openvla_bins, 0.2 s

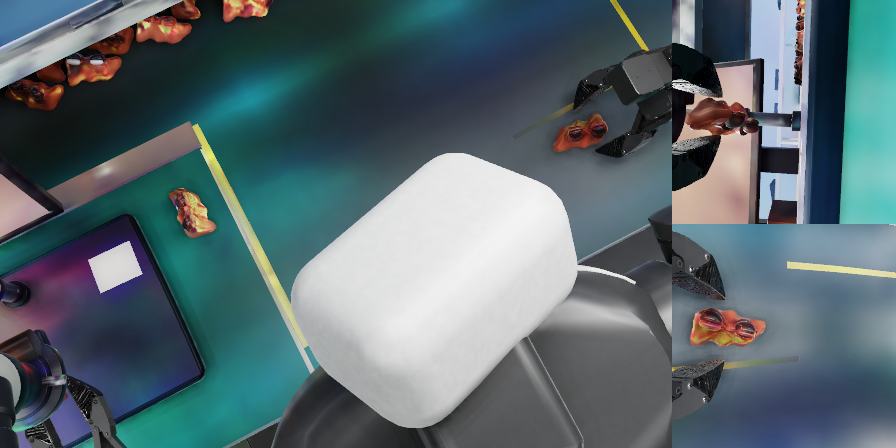R 358 -136 1182, -38 32 87, -42 -90 15, 61. L -351 206 1032, -52 -83 17, -85 52 -8, 38. Camera 1165, 0 -16 -99

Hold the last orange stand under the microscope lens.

127 128 129 128 128 128 48 128 128 128 128 128 128 0
